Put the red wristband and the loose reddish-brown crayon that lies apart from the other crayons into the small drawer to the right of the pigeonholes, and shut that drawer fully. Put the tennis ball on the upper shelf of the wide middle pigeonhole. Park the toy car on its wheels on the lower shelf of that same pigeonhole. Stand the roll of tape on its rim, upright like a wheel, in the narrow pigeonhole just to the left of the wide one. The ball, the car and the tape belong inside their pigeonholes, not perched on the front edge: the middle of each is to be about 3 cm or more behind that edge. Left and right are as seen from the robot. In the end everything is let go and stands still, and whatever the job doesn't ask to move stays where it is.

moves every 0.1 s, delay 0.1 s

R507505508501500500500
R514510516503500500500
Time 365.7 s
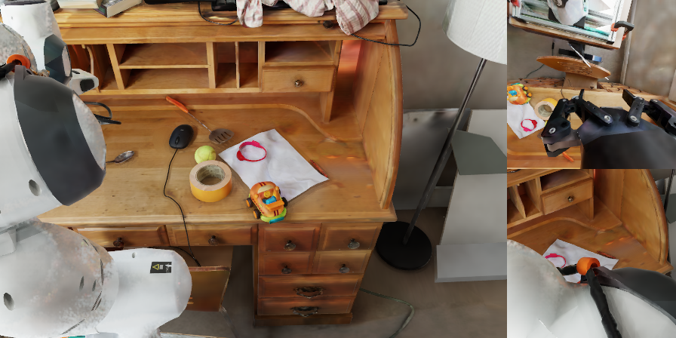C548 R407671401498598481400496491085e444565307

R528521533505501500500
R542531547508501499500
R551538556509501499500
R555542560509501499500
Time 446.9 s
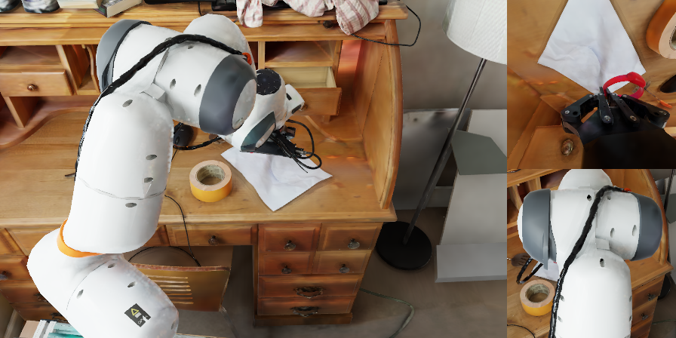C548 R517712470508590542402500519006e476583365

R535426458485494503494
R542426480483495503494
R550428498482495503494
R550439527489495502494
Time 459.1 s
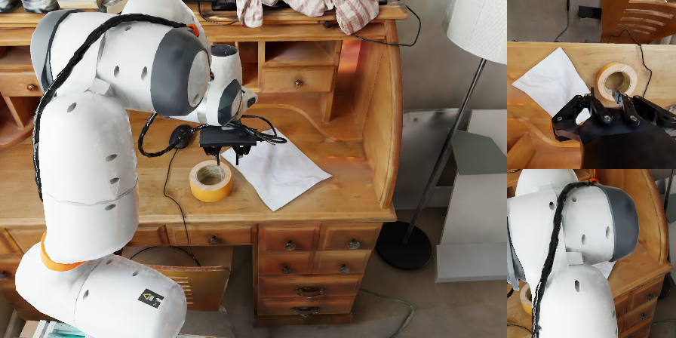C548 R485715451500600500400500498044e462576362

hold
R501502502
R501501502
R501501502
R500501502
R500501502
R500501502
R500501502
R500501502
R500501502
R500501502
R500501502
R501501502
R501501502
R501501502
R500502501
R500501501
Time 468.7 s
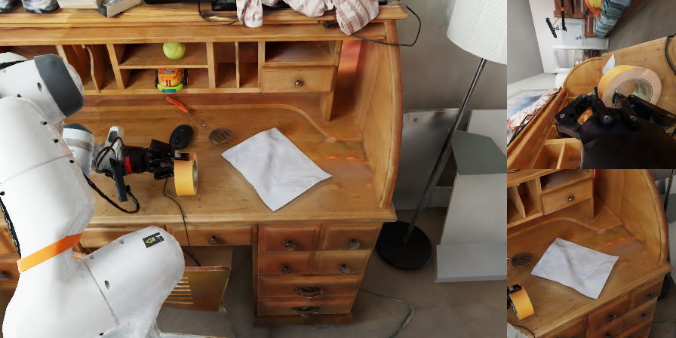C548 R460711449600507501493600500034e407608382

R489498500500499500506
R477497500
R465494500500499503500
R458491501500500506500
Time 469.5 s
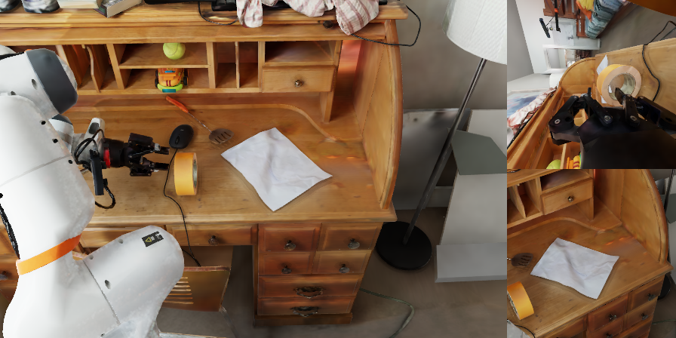C548 R447708449598521501479598499060e409601377

R514483492500499541515
R516488487500499541506
R516493483500499541506
R515497482500498541500
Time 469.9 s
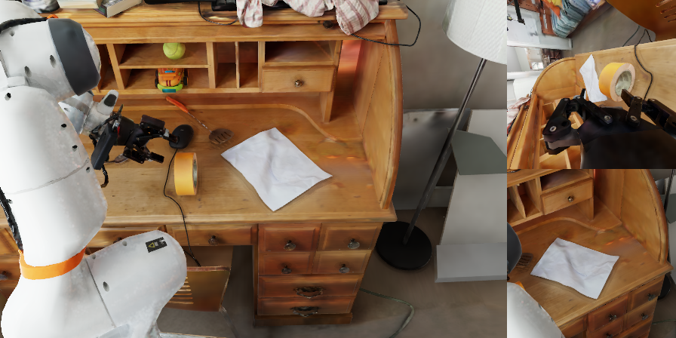C548 R451703450582557500443582500080e425583368

R514500482500498540500
R513500484501498540500
R510500487501498539500
R508498490501498539500
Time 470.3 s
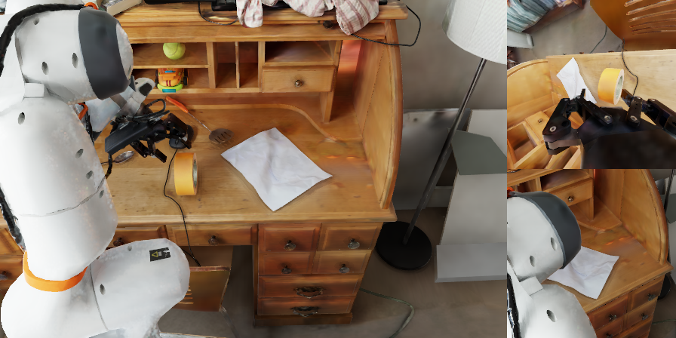C548 R456702445553585498415553499080e439572356

R505498493502498538500
R503497497503499537500
R502497500503499529500
R503498502503499522500
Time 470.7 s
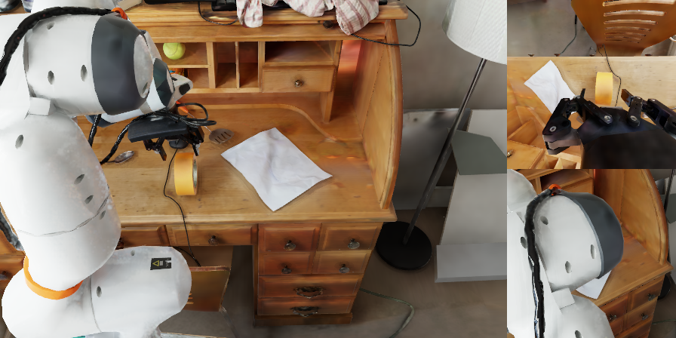C548 R457702442514599497401514499080e447568348

R502500504503499512500
R501501504503499506500
R501502504503499502500
R502502504
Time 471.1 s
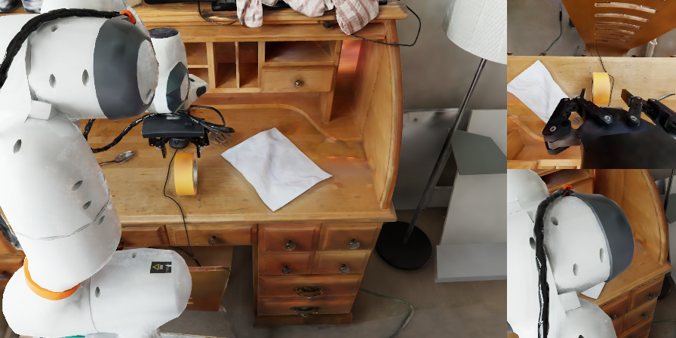C548 R457701442500600497400500499080e449568347

R503501505
R503501505
R503501504
R503501502
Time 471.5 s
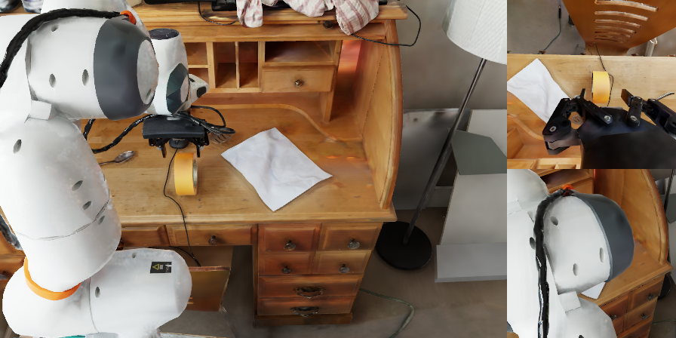C548 R457701443499600499400499498080e449568347

R502501501
hold
hold
hold
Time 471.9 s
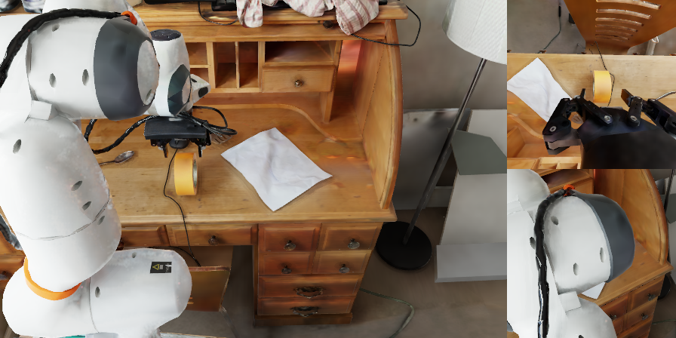C548 R458701443500600500400500498080e449568347

hold
hold
hold
hold
hold
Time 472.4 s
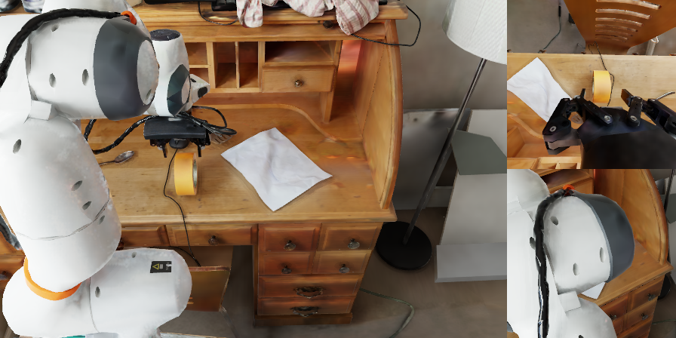C548 R457701443499600500400499498080e449568347

R498508500
R497516500
R496529499500499500500
R496539500
R497539501
R498535502
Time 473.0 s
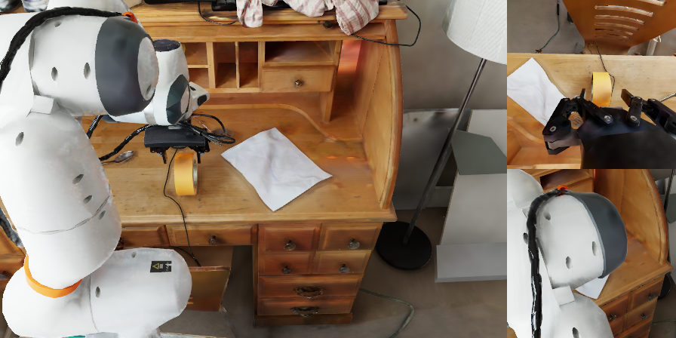C548 R456708442499600501400499498080e448569350

R498527503
R498521503
R498513504
R498508504
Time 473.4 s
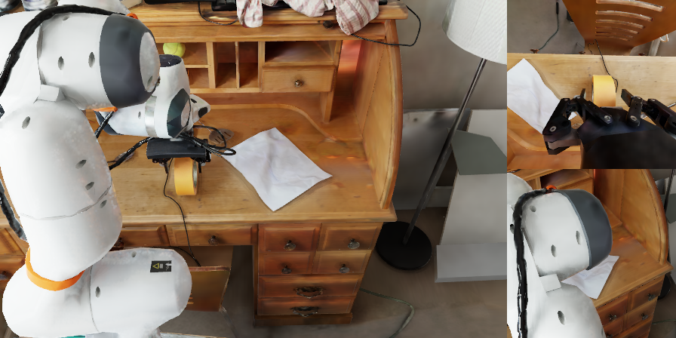C548 R456715442500600500400500498080e447571356

R498505504
R498503504
R498503504499499500460
R498502503499499500460
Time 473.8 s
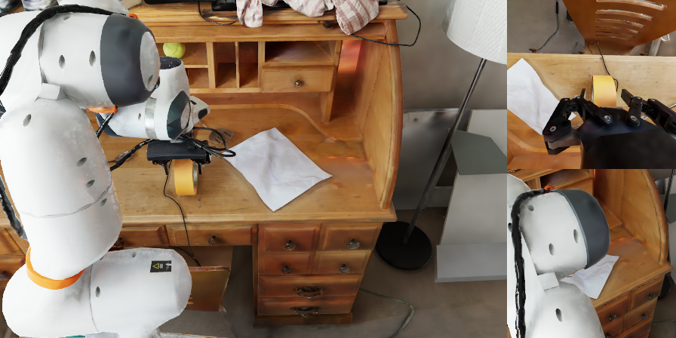C548 R456716442500600500400500497079e447572357

R500502503499499500460
R502501502499500500460
R502501501499500500460
R501500500499500500460
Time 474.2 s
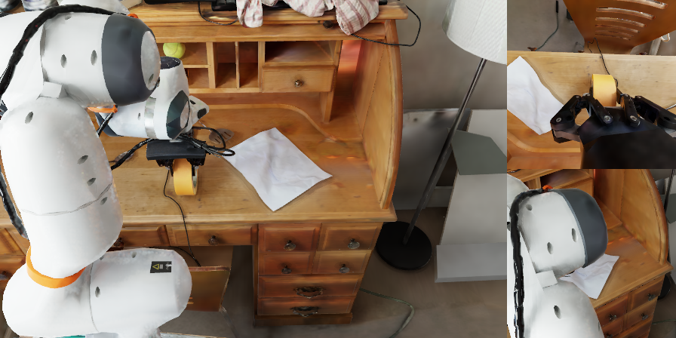C548 R456717443500600500400500497049e447572358

R500500499499500500460
R500500499499500500460
hold
hold
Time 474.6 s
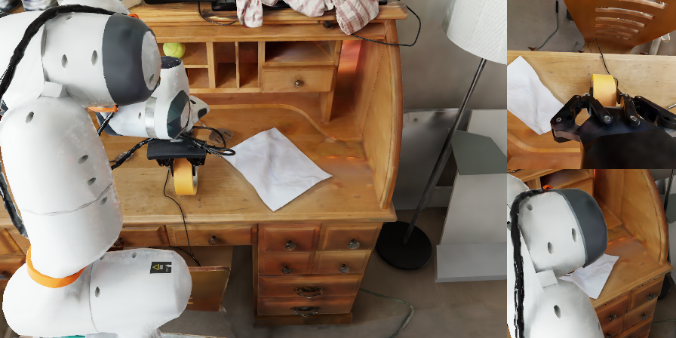C548 R456717443499600500400499497048e447572358

hold
hold
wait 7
R500489498
R500478498
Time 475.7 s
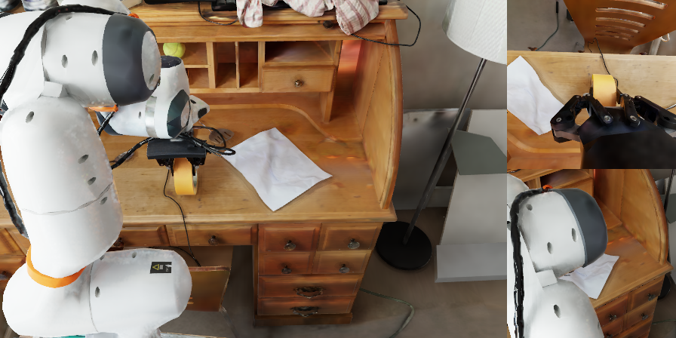C548 R456717443499600499400499497048e447572358

R494464503503500500490
R487450509507500500490
R467446522515501500490
R448448531521501500490
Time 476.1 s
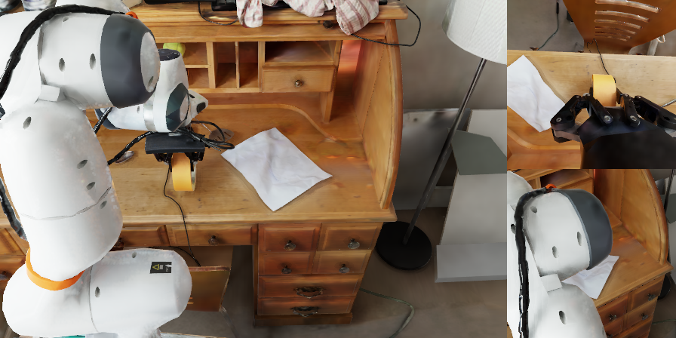C548 R454711444499600501400499496048e447571355

R433454537526501500490
R426460538529501500490
R426464538530502501490
R427464539530502502490
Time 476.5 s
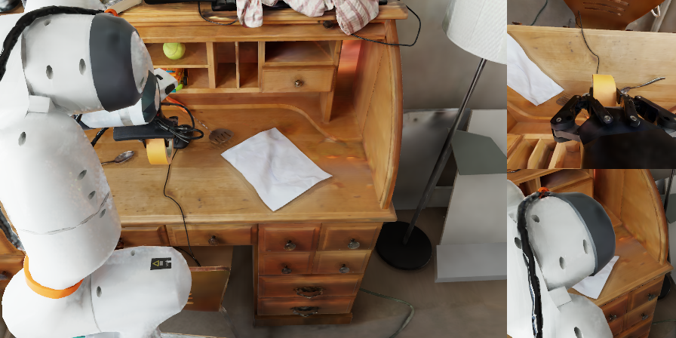C548 R436700456500597523400501496048e444568349

R434465537528502503490
R449472529522501504490
R455475529519501504490
R462478527517501504490
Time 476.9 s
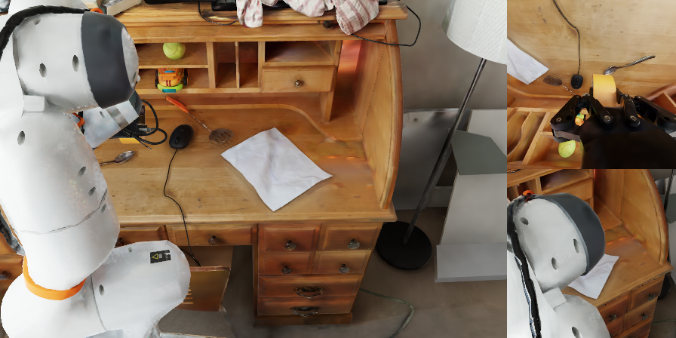C548 R418693465501589545400503497048e442569349

R458477531517501504490
R459479528515500505490
R453478530516499505490
R457480527515499505490
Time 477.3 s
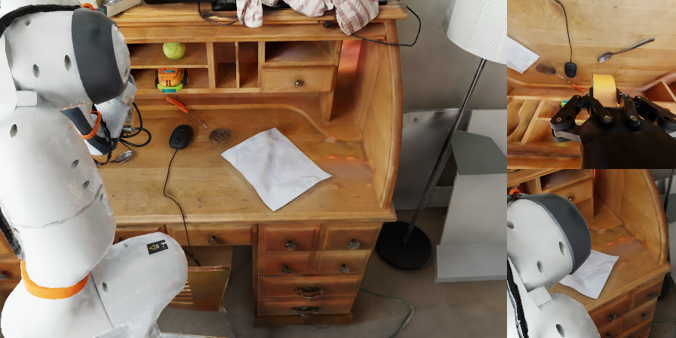C548 R409689471502582558400504499048e438570352

R458480525514499505490
R460482524513498504490
R470485518509498504490
R480488512506499503490
